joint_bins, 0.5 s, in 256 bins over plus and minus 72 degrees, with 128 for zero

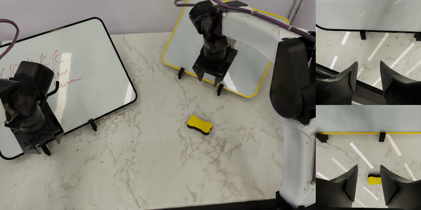R joints 18 120 104 -62 18 52, 421 -192 97, 29 -22 -93, -58 -82 1, 43. L joints -17 73 51 -53 -17 -46, 228 261 101, 31 19 -93, 53 -85 0, 44. Camera -123 6 695, 60 -5 -80, -7 -100 0

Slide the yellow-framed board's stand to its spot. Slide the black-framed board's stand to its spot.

122 126 114 142 127 122 127 136 131 117 145 131 138 127
